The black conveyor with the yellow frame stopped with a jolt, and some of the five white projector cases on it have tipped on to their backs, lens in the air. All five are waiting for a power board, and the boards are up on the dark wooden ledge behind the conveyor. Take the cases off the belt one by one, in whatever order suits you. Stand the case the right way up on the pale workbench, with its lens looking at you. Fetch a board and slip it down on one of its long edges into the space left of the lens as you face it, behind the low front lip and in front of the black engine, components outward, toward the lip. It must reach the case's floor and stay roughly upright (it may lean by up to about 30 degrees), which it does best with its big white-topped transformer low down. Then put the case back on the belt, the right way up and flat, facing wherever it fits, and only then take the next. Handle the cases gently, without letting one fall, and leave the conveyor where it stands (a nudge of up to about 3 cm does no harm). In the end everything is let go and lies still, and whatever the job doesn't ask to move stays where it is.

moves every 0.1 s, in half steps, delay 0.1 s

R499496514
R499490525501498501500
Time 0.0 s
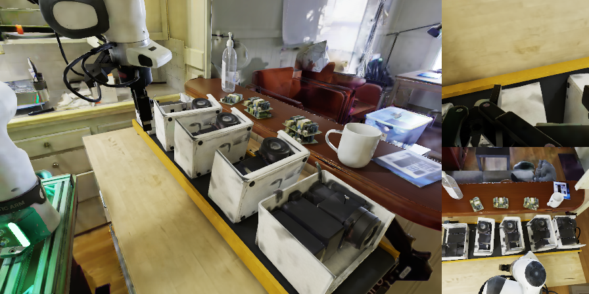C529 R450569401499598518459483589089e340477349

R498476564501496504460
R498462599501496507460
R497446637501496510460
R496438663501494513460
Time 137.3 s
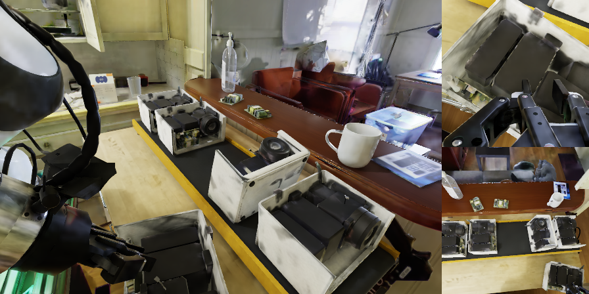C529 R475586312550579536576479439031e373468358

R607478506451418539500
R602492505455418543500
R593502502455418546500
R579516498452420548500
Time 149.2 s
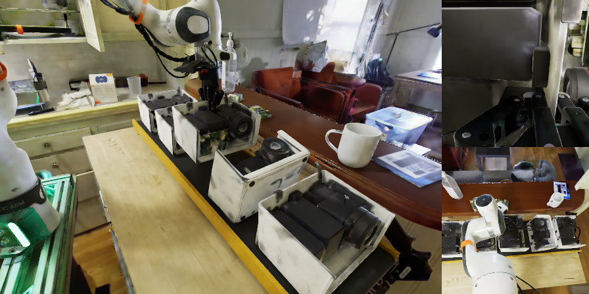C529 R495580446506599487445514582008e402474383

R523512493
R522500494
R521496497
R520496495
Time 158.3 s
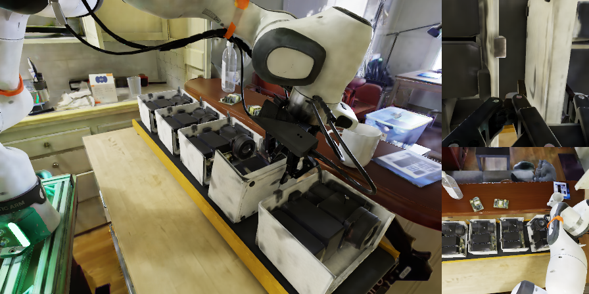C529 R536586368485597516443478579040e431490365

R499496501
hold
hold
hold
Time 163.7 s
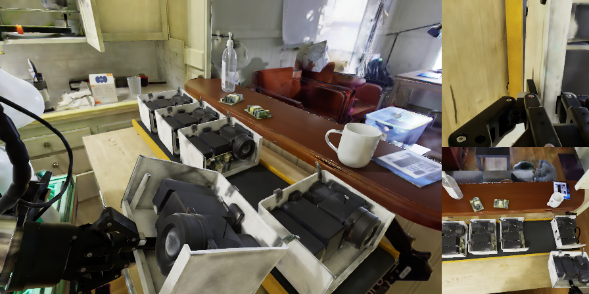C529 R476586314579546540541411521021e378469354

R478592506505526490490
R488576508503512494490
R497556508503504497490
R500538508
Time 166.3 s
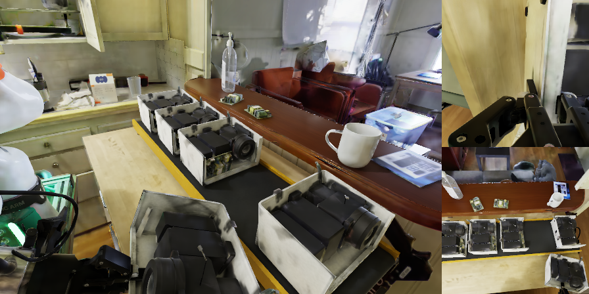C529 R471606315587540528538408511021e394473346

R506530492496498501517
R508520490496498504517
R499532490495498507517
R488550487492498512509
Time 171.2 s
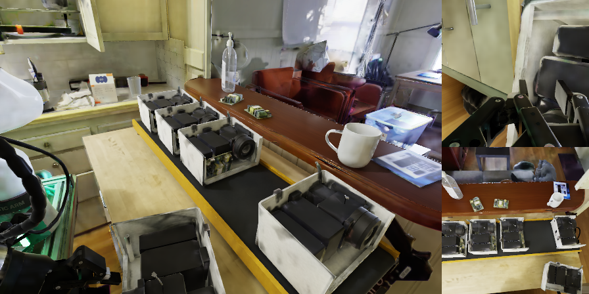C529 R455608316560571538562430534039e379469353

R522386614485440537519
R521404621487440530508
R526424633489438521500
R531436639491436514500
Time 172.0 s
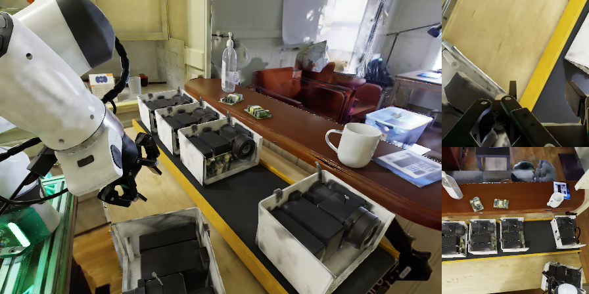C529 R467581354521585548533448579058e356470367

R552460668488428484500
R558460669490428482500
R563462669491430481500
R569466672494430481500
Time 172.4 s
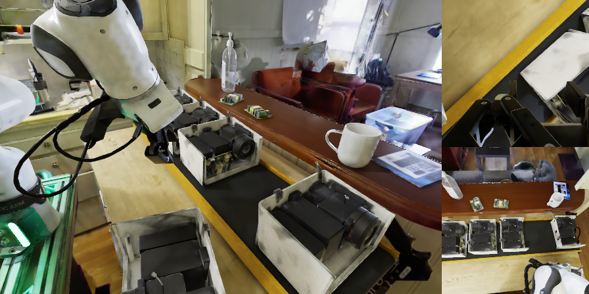C529 R473574379513587547497453588058e356470366

R572470672495428483500
R576474674495428483500
R579478674495430486500
R580482678495430486500
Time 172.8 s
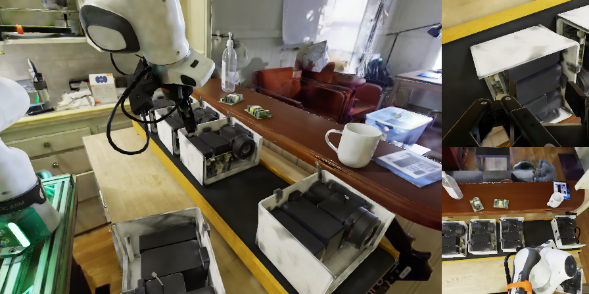C529 R481566403509588546461461583058e363469365

R578488680494436487500
R578494680492440488500
R577502681489448491500
R576510680485452492500
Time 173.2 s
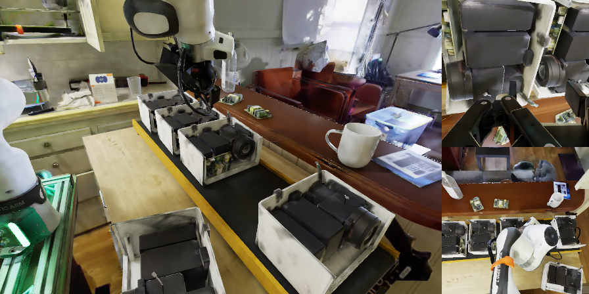C529 R490560428505589546434469568058e376468369

R575518682481460493500
R575522682479468495500
R574530687478480496500
R574536689476486497500
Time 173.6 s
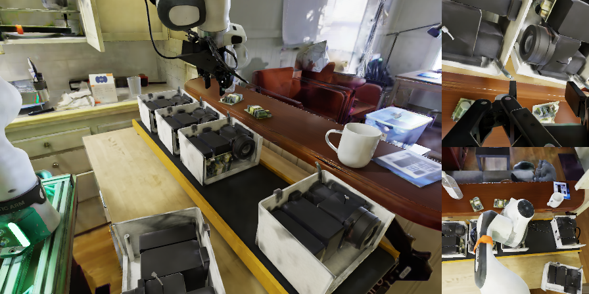C529 R498558453504592539419480555058e391470376

R571542692475494496500
R572548694473500497500
R569552693472504499500
R567554690470504500500
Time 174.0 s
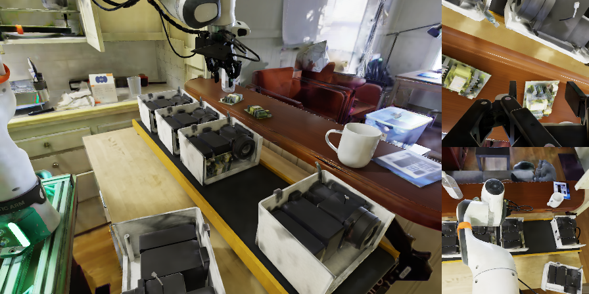C529 R506559479508595529415492553058e407478387

R564570661473506500500
R560584632476506500500
R549592585483506502500
R539590549486506502500
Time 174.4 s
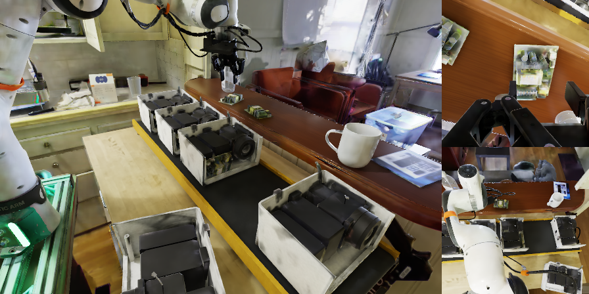C529 R512564502511597520415498553058e419492402

R526570523489506502500
R514550509490504504500
R504536504490504504500
R498532504490504504500
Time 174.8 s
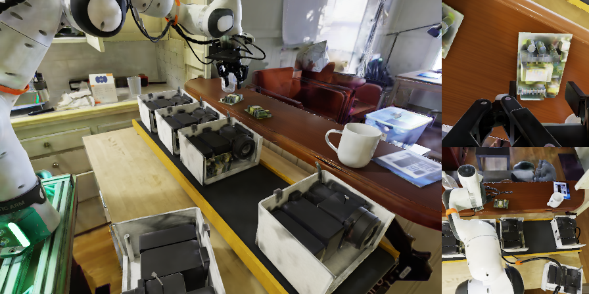C529 R516570506511597519416499554058e424499407

R496534501490504504500
R496538501488504505500
R498536504490502504500
R501524507493502501500
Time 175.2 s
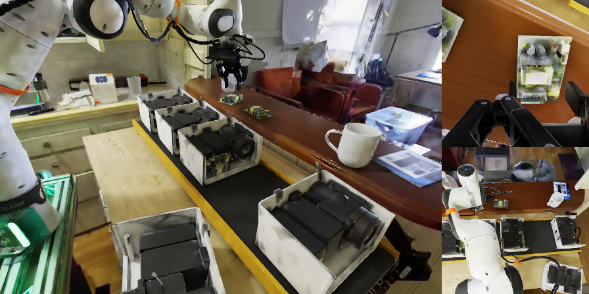C529 R515572506510598516416499555058e424501408

R504510504
hold
R502492496
R499492496
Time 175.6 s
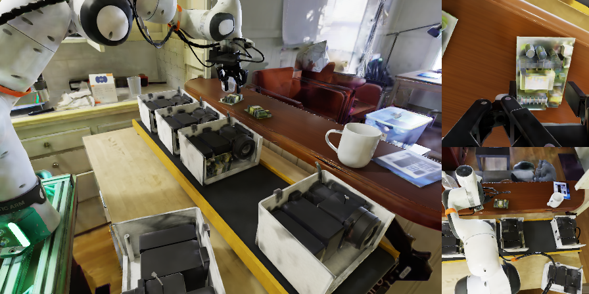C529 R516575507510599514417501556058e425504411

R497496497
R496500496
R496500496
R494500497
R494500497
R494500497
R496500496
R496500496
R496500496
R496498496
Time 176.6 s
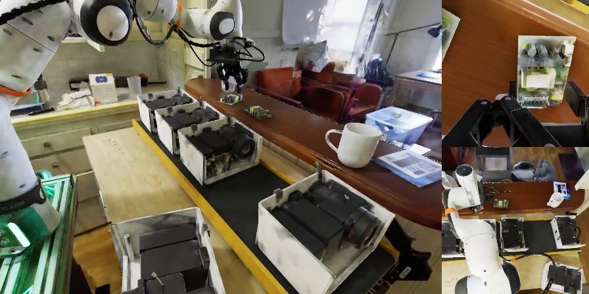C529 R516574507510599514417501556058e425504411

R497498497
hold
hold
hold
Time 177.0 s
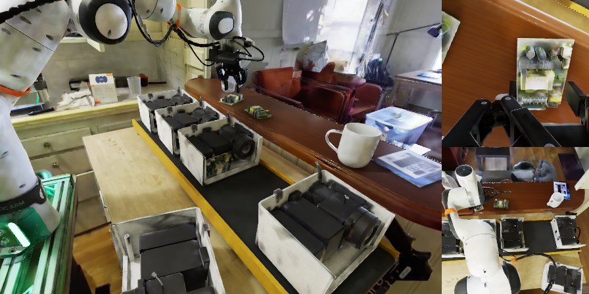C529 R515574506510599513417501556058e425503410

hold
R501500504
R501500504
R501500504
R503508506
R504516507
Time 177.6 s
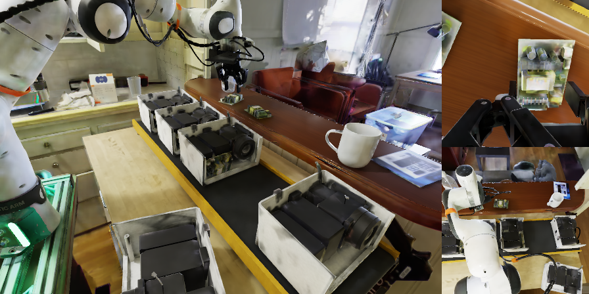C529 R515574506510599513417501556058e425503410

R505526509
R507534510
R508538512
R508540512
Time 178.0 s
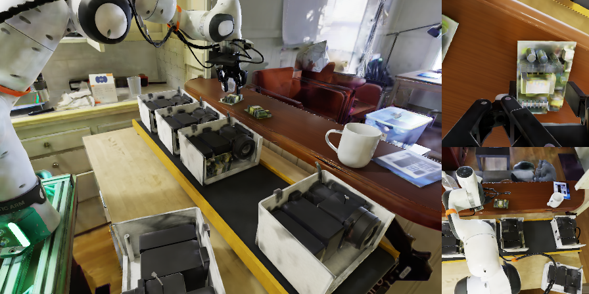C529 R515576506510599513417501556058e425503410

R509534510
R509528510
R508518509
R508512509
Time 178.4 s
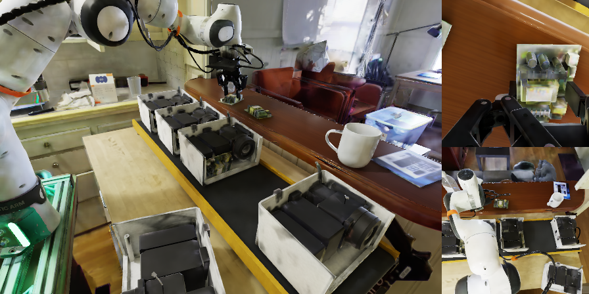C529 R515580506510599514417501555058e426504411

R510508508
R510508508
R510508508
R510508508
R510508508
R508506506
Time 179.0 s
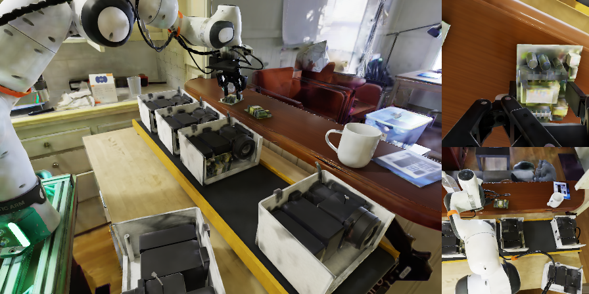C529 R516581507510599514417500555058e426505411

R508502506
R505498506
R503498503
hold
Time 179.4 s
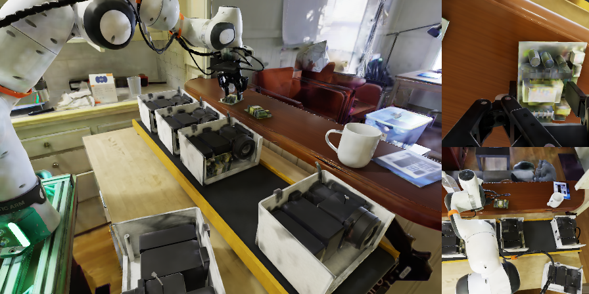C529 R517582507510598514417500556058e427506411

hold
hold
R496500498
R496500498
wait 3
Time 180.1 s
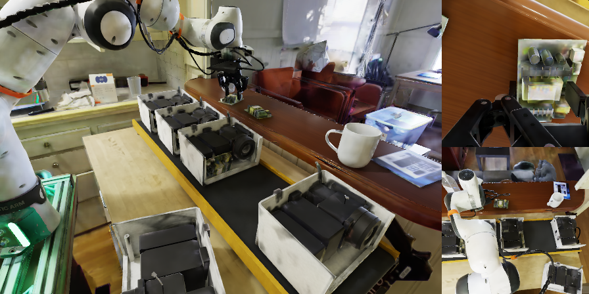C529 R517582508510598515417500556058e427506411

R499500496
R499500496
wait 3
R500498497500500500460
R499498499501500501460
R499498499501500501460
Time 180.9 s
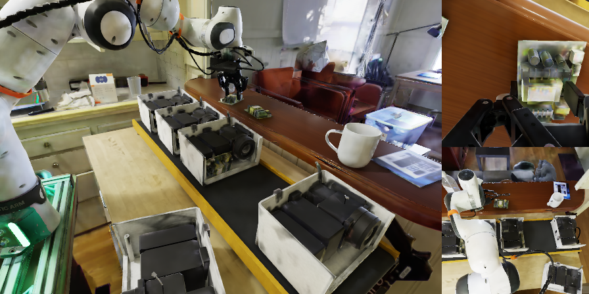C529 R516582508510599514417501555050e427506411

R499498499501500501460
R499498499501500501460
R500498500501500501460
R500498500501500501460
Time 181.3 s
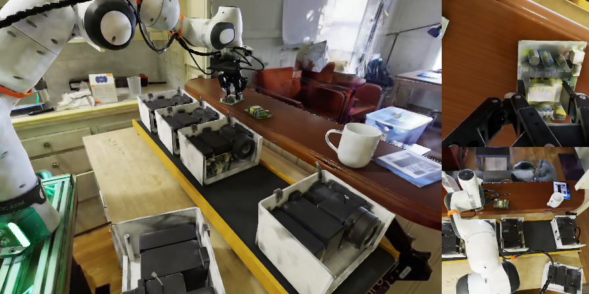C529 R517582508510599514417501556042e427506411

hold
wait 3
R499490501
R497482503
R496468501501494501490
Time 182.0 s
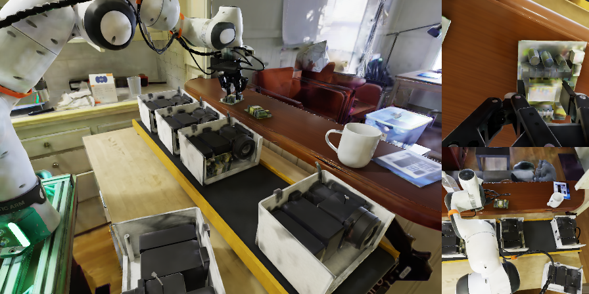C529 R517581507510599514417500556042e427506411

R494460500500486503490
R492466497501464504490
R489478497503444503490
R489492497504440502490
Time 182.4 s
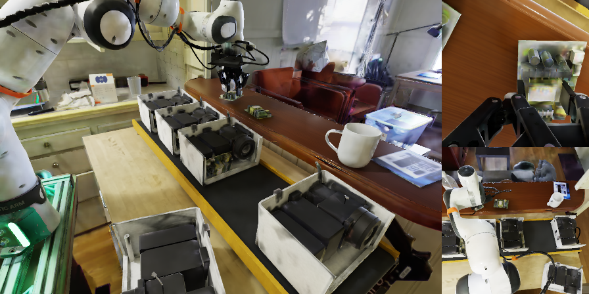C529 R516577507508599514411500546042e427506411

R490502495501442499490
R492512500501462499490
R490520504500478500490
R491528505501490501490
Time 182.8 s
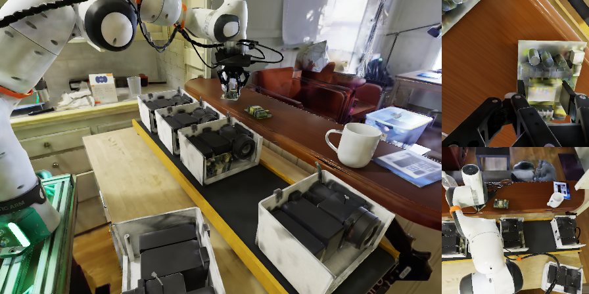C529 R516576505504599516403500522042e428506409

R493532507
R495530507
R498528507
R501524510
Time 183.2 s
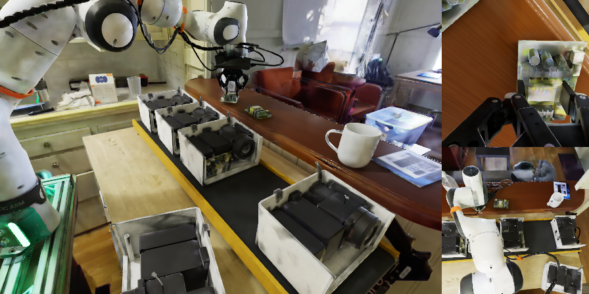C529 R515579505503599515402500519042e428506409

R502520511
R501516513
R501512513
R501510513
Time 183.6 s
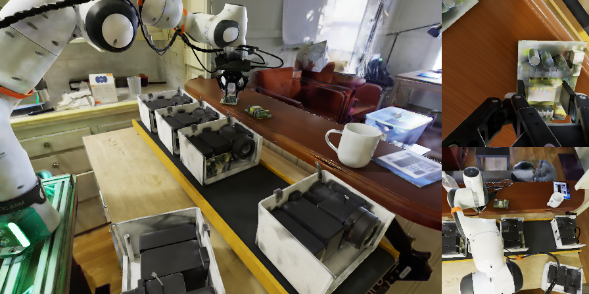C529 R515581504502599515402499519042e429506409

R502508511
R502508511
R501508510
R500506506
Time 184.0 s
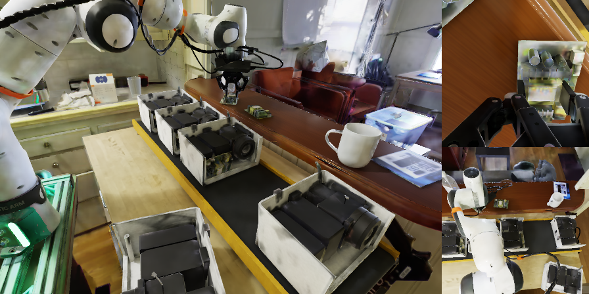C529 R515581505503599516402499519042e429506409

R500504503
hold
hold
hold
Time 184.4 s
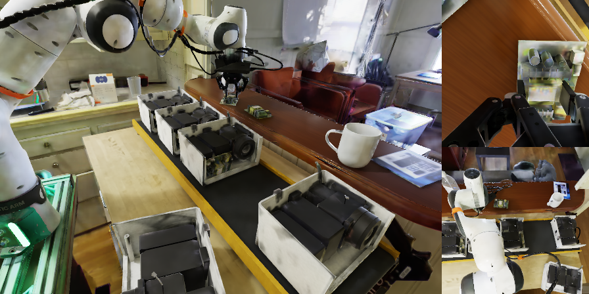C529 R515582506503598517402499519042e429506409

R500500500499500499514
R500500500499500499513
R500500500499500499513
R501500499499500499508
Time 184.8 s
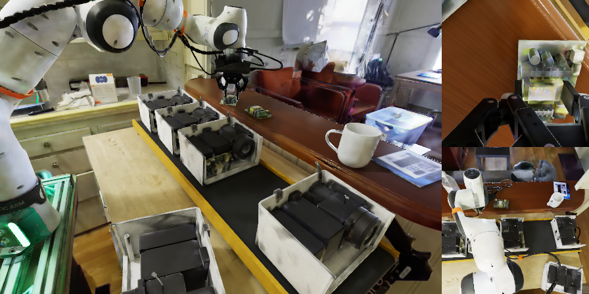C529 R515582506503598517402499519052e429506409

hold
hold
hold
hold
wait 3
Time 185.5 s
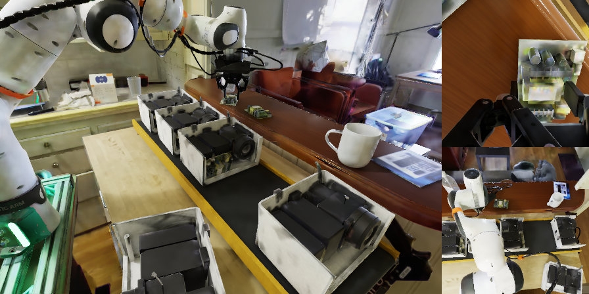C529 R515582506503598517402500519056e429506409

R500488497
R499478496
R493456493499508499500
R489434491497516497500
R475428490496542490500
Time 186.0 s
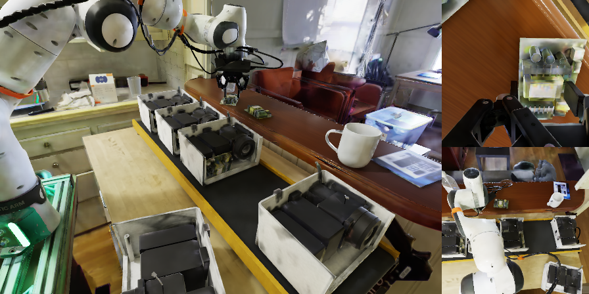C529 R515579506504598518402501520056e428505409

R459430491492564485500
R448444496494580478500
R442454498497588476500
R443470503501592472483
